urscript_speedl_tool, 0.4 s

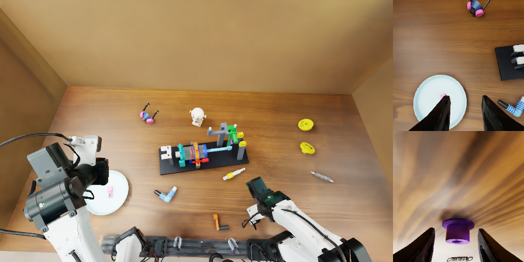R 318 874 142, 47 86 19, -40 2 91, 42. L -292 585 216, -4 77 63, 100 4 2, 31. Camera 895, 0 87 49, 100 0 0

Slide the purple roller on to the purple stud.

speedl(in_tool([-0.003, 0.004, 0.004, -0.02, -0.01, 0.03]), a=5) # right
rq_move(161) # right
speedl(in_tool([0.000, 0.000, 0.000, 0.00, 0.00, 0.00]), a=5) # left
rq_move(171) # left
